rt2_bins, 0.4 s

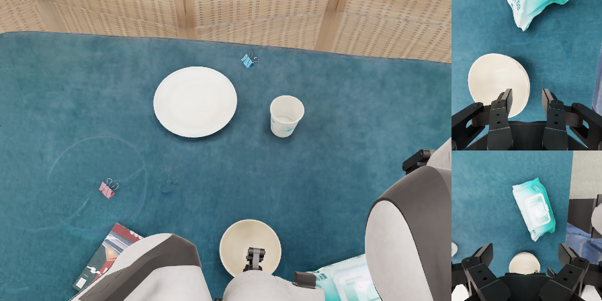R 327 -245 300, -1 -2 -100, -100 -1 1, 85. L 262 -63 94, 27 1 -96, -96 0 -27, 40. Camera 179 -30 788, 43 5 -90, 12 -99 0

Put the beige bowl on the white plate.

0 128 128 128 128 128 128 0 128 128 128 127 129 127 135
